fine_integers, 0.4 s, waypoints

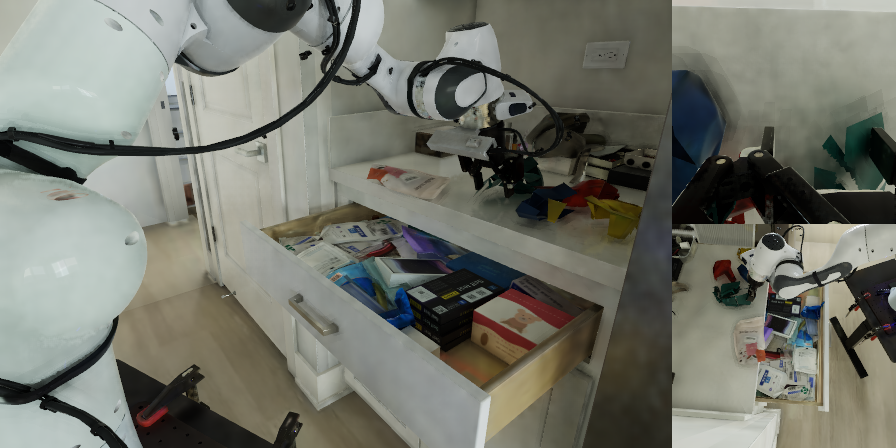R 781 -257 42, 33 -18 -93, 45 89 -1, 70. Camera -122 -368 316, 81 45 -38, 48 -88 -3
78060,-25742,4151,6343,26904,-1359,7005

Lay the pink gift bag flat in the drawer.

76244,-23997,12673,6329,26862,-1343,6886
